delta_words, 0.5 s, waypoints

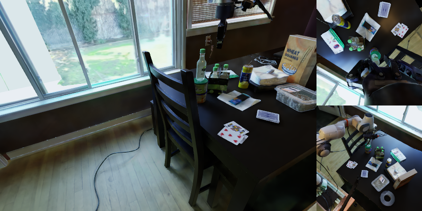R 283 181 773, 1 100 2, -40 2 -92, 51. Camera 492, -4 55 84, 100 7 0

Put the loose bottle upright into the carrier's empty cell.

R left 69 up 7 away 24 tipnear 1 cw 2 open 1
